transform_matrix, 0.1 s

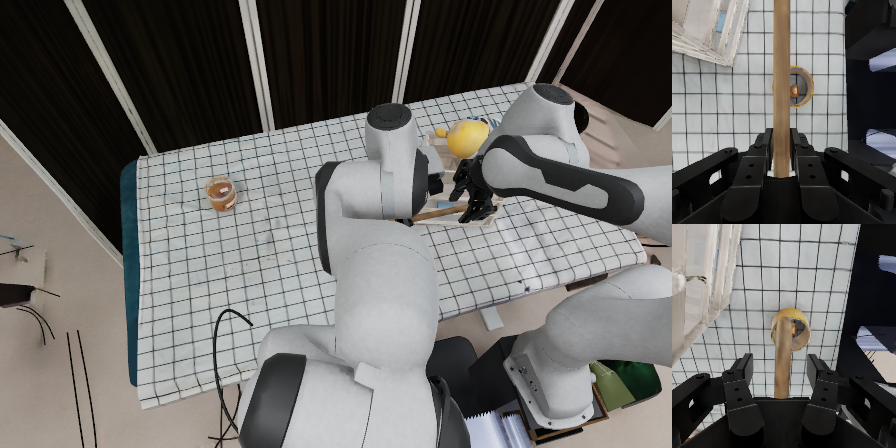R 306 -85 257, -2 25 -97, -100 -7 0, 50. L 293 60 266, 0 -18 -98, -100 -7 1, 14. Camera -188 284 1106, 50 -9 -86, -17 -99 0
right matrix: 0.069 -0.997 -0.018 0.306 -0.964 -0.071 0.255 -0.085 -0.255 -0.001 -0.967 0.257; gripper: 0.050
left matrix: 0.068 -0.998 0.004 0.293 -0.982 -0.068 -0.176 0.060 0.176 0.008 -0.984 0.266; gripper: 0.014

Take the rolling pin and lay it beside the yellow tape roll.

right matrix: 0.069 -0.997 -0.018 0.305 -0.964 -0.072 0.256 -0.085 -0.256 -0.001 -0.967 0.258; gripper: 0.046
left gripper: 0.000
